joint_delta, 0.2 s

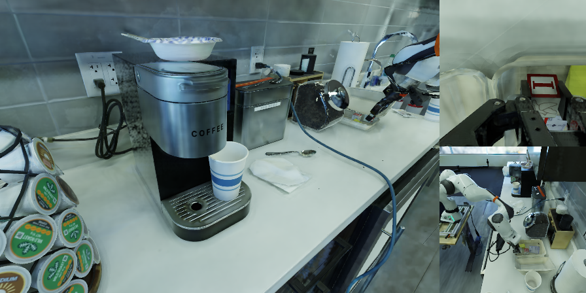R joints -33 49 -3 -73 24 137 -56, 692 -444 39, 37 3 -93, -7 100 1, 30. Camera 334 633 387, 72 -50 -49, -56 -83 1

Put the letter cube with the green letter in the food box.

R499527501536499492495471
